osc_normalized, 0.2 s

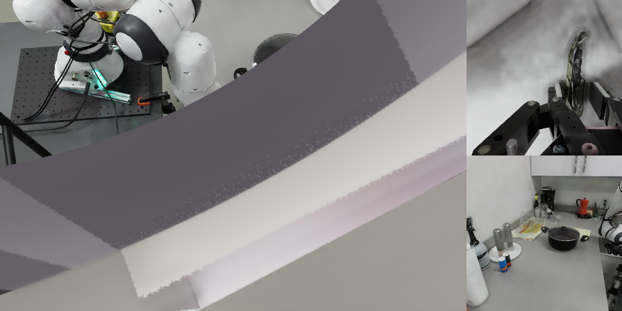R 275 -360 -166, 1 3 -100, 98 -22 0, 33. Camera 366 -777 1100, 4 38 -92, 100 -9 0

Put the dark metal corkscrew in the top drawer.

[0.007, 0.011, 0.132, 0.009, -0.008, 0.011, 0.23]
